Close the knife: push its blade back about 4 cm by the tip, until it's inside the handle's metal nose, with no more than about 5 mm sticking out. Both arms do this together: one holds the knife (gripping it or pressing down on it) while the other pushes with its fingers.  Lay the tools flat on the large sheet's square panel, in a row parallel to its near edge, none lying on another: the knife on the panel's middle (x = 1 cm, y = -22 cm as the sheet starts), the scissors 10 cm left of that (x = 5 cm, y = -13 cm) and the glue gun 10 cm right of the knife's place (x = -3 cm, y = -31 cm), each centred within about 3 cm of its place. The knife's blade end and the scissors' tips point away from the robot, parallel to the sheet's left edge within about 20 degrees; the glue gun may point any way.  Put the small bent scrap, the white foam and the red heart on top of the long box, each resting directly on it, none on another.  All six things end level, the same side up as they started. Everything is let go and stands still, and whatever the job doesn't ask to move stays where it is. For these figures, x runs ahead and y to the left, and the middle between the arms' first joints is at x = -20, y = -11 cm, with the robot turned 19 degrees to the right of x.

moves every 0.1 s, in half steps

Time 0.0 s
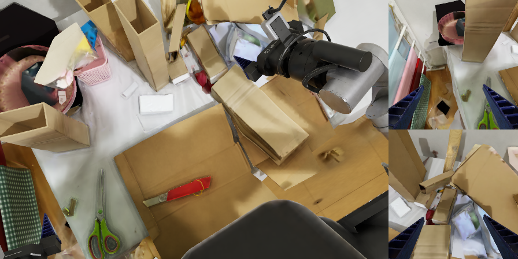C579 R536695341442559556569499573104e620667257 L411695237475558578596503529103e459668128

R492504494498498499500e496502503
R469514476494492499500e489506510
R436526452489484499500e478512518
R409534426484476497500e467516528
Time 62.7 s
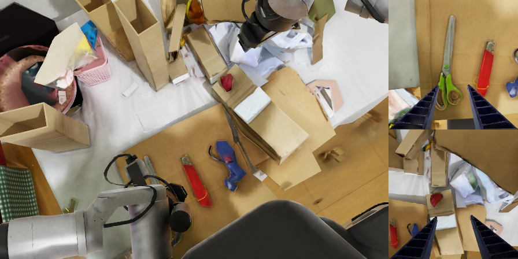C579 R540694338485598512583506556059e599608297 L486721249499598520586490551051e427629221

L503516541517492484500e472542460
L497516549521490483500e474546452
L482516551524486487500e474550443
L471516548525484490500e475552437
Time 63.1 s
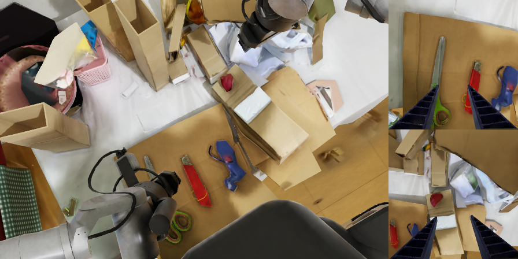C579 R540694338485598512583506556059e599608297 L484724261507593537580473554051e421638210

L456518546526484492500e475550426
L439520540527484495500e479548419
L422520529526484501500e482544412
L409522514525484508500e486538407
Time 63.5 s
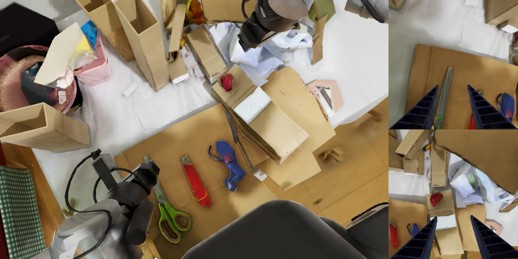C579 R540694338485598512583506556059e599608297 L473726269504584554574461555051e417646196

L401522499523486511500e492530405
L392524484519488516500e495522403
L390522470517492521500e501514405
L394520457514494527500e503506409
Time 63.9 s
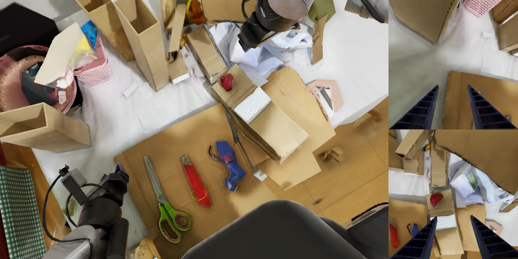C579 R540694338485598512583506556059e599608297 L448730267487572569575462554051e416651174

L400518444509498528500e506498412
L411516436507502528500e508490418
L417514432503504530500e509484425
L432514428498508528500e512482433
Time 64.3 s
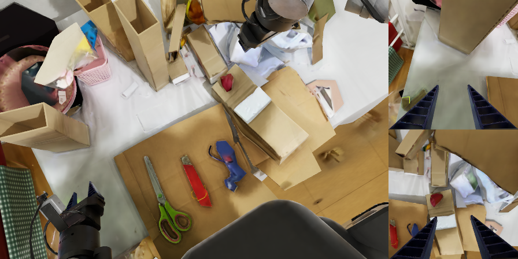C579 R540694338485598512583506556059e599608297 L430732255475564573583476550051e418649158

L446510432496510527500e510478441
L454508434496510527500e511478450
L467508440494512522500e509478458
L474508448494512517500e507478466
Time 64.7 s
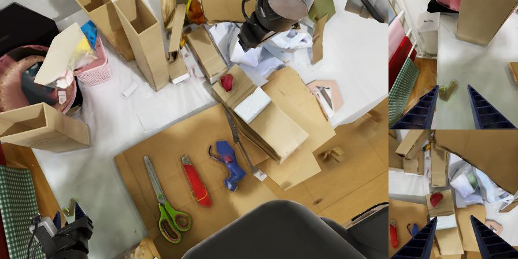C579 R540694338485598512583506556059e599608297 L422733243470560574590493543051e420645148

L480504457495510515500e506482474
L489506468495506511500e504488482
L493504481497504507500e502492490
L497502492e501496494
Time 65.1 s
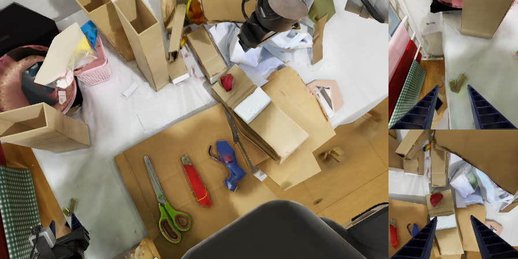C579 R540694338485598512583506556059e599608297 L419733238468560574592500540051e421642145

L498502495
hold
hold
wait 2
L498508504500502500494
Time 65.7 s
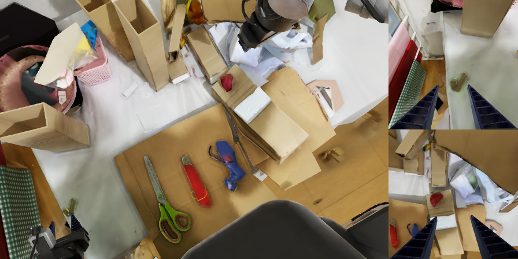C579 R540694338485598512583506556059e599608297 L419734237469560574592500539051e421643145

L497516507500504500494
L495520511500504500491
L494520513500502500494
L494520513500502500494
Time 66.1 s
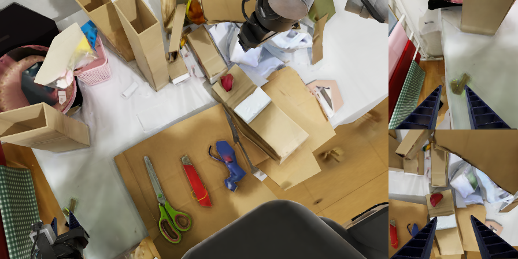C579 R540694338485598512583506556059e599608297 L418738239470560574593500537041e421646146

L498520510
L498520510
L499522511
L498516508
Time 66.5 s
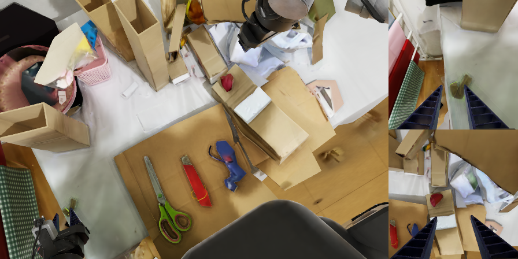C579 R540694338485598512583506556059e599608297 L417742241470560574593500537038e422649147

L500510504
L501504503500500500461
L502502501500500500461
L502500501500500500477
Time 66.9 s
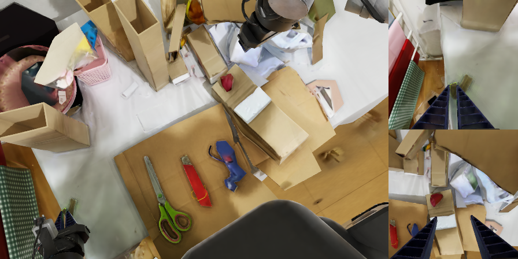C579 R540694338485598512583506556059e599608297 L417742242470560574593500537013e422650147

L502500501500500500488
L504502502500502500488
L502502501500502500488
L503492493
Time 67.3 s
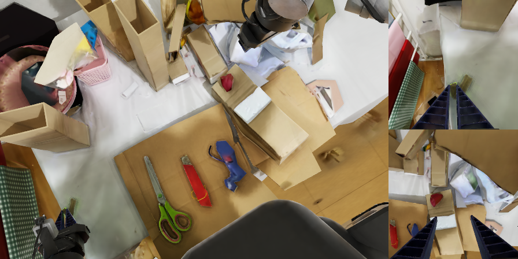C579 R540694338485598512583506556059e599608297 L417743242471560575593501536012e422650148

L506484487
L508482484
L508480484
L505478485
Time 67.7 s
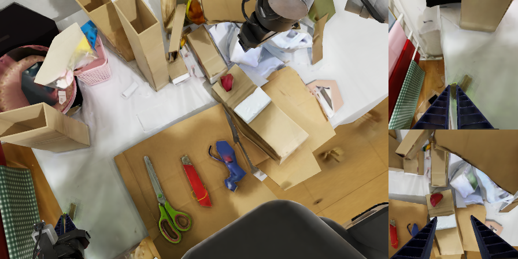C579 R540694338485598512583506556059e599608297 L418739238471560574593501536012e422646145

L507478486
L507480486
L507480486
L504480486
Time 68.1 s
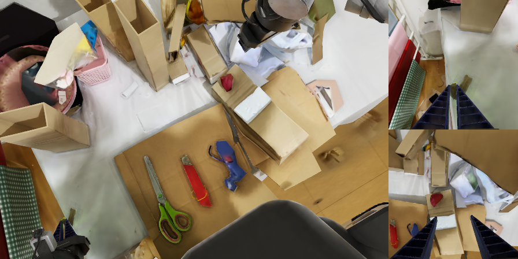C579 R540694338485598512583506556059e599608297 L420735235471560574593501536012e421641144

L507478486
L507478486
L507480486
L506480487
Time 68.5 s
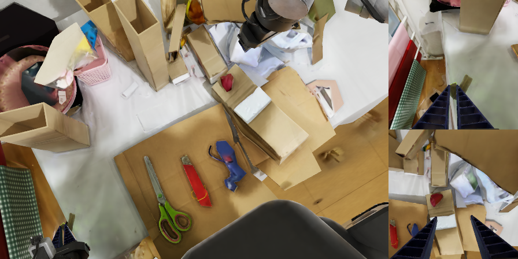C579 R540694338485598512583506556059e599608297 L421731232471560574593501536012e421637142

L506480487
L503488493
L501496498
hold
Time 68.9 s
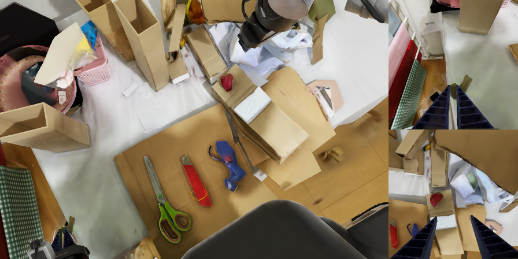C579 R540694338485598512583506556059e599608297 L421729231471560574593501536012e420635141

hold
L503498504501500498490e499502502
L508502515502500496490e500510504
L517506530505500494490e499522511
L525512545507502490490e498534519
L536516559506504487490e498542528
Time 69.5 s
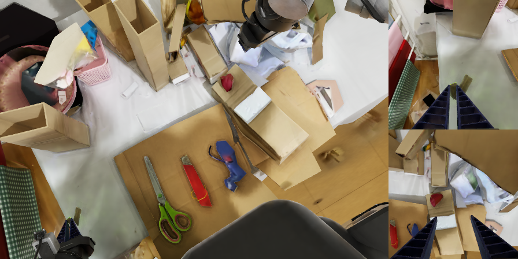C579 R540694338485598512583506556059e599608297 L426731238475559576593494536012e420640145

L547514578509506486490e497552539
L565512593510510483490e497556552
L579508604511514481490e497558567
L596502614511518481490e499556581
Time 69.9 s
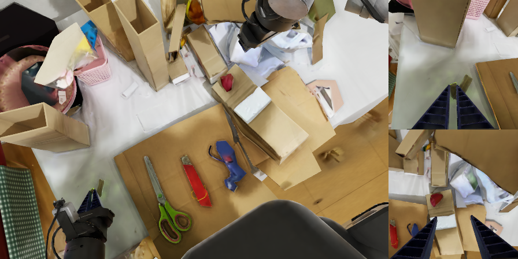C579 R540694338485598512583506556059e599608297 L441733258489556582594478528012e420652157

L615494621510522483490e500552598
L633482625510528483490e504544613
L649474624511534485490e511532622
L659466613510540489490e517520632
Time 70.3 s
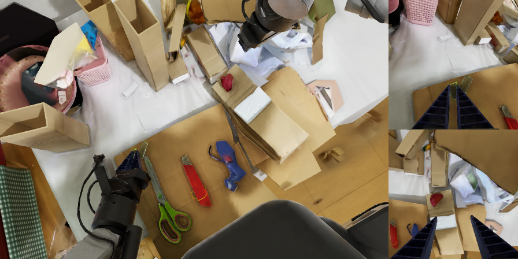C579 R540694338485598512583506556059e599608297 L470730283514550585594465505012e422660180

L670460598507544494490e523504637
L670454585509544500490e533490640
L672456566507546503490e542476640
L665462545506546510490e552462633
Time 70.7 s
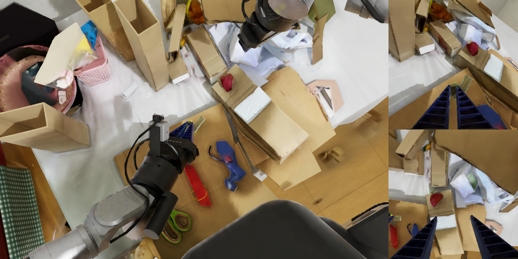C579 R540694338485598512583506556059e599608297 L507721298541546579590465474012e429657208

L654466529507546512490e559450623
L640476513507546519490e565442610
L619484506507542523490e570438595
L602490500507538523490e572436581
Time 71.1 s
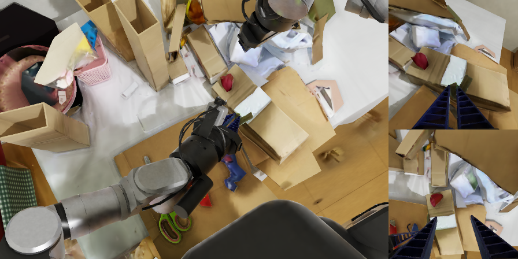C579 R540694338485598512583506556059e599608297 L536716300558550564580477445012e443646230

L584498496509534524490e572438567
L565502493508530526490e570442553
L550506493507526523490e563448539
L537504497508522521490e555456528
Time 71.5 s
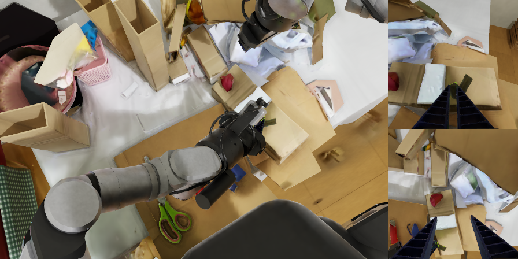C579 R540694338485598512583506556059e599608297 L549717298562557554569493428012e457635240

L523508498507516519490e546466520
L515504501506510512490e533474514
L506504501503506508490e519484507
Le507494503
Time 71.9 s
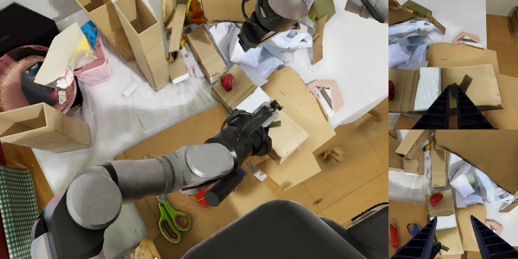C579 R540694338485598512583506556059e599608297 L552718298561560552565500424012e463631243

hold
hold
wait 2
L500512500
L500522500
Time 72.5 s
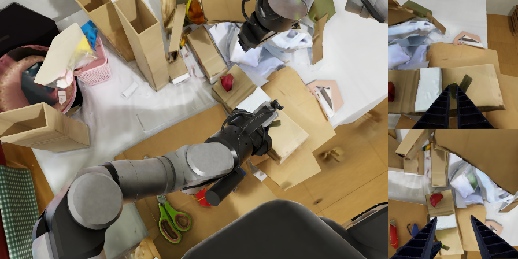C579 R540694338485598512583506556059e599608297 L552719299561560552565501424012e463632243

L499530497
L498528499e492540489
L498528499e490542489
L502524501
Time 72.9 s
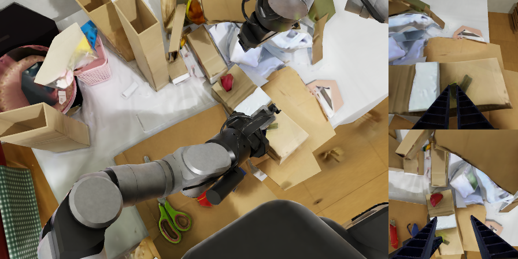C579 R540694338485598512583506556059e599608297 L552724298561561552564501423012e462638242

L500520500
L503516499
L500508500500500500523
L501504498500500500523e495512496
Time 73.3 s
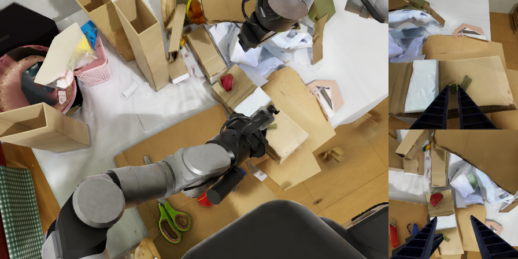C579 R540694338485598512583506556059e599608297 L552727298561561552564501423024e463642241

L500502500500500500517e494510495
hold
hold
hold
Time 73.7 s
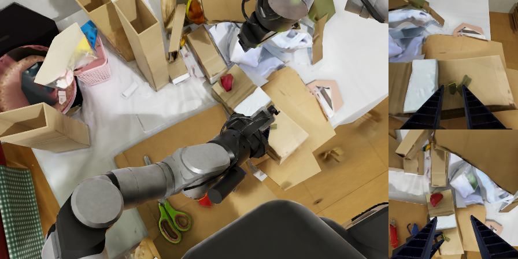C579 R540694338485598512583506556059e599608297 L552727298561561552564501423033e462643240

hold
L498488499
L498478499
L499474497
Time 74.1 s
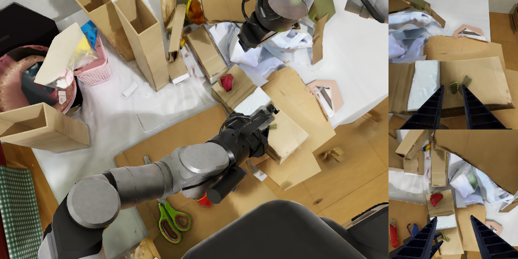C579 R540694338485598512583506556059e599608297 L551725298560561552565501424033e461641241

L498474495
L494476493500500500510
L491476491500500500510e477494493
L490480489500500500514e471500491
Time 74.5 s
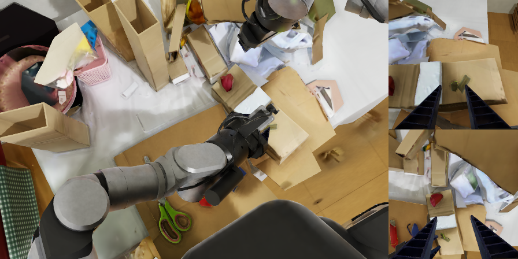C579 R540694338485598512583506556059e599608297 L550720297560561552565501424045e458638240

L489482486499500497510
L490484484499502497513
L488484488500500500508
L495488491
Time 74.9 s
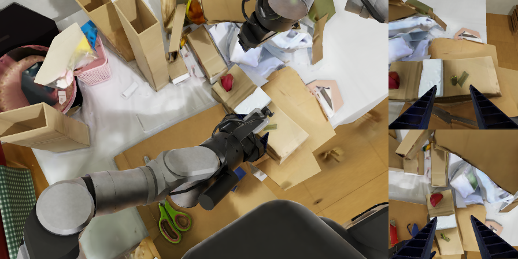C579 R540694338485598512583506556059e599608297 L547717295560560552565501424059e454637239

L502494496
hold
hold
hold
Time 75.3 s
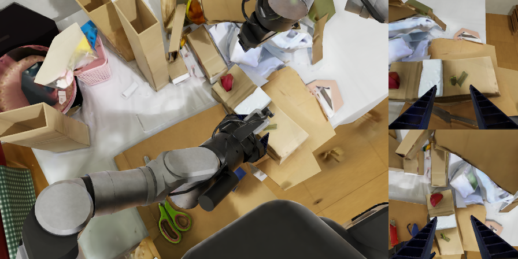C579 R540694338485598512583506556059e599608297 L547717294561560552565501424059e453636239

hold
hold
hold
hold
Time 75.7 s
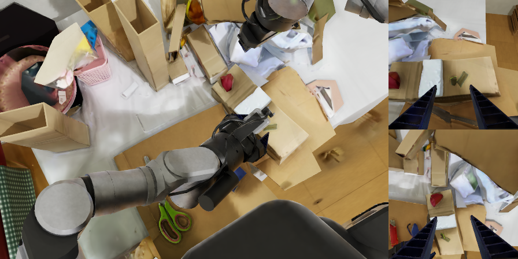C579 R540694338485598512583506556059e599608297 L547717295560560552565501424059e453636239

hold
hold
hold
hold
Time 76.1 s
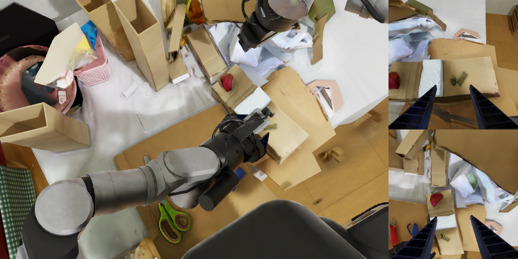C579 R540694338485598512583506556059e599608297 L547717294560560552565501424059e453636239

done
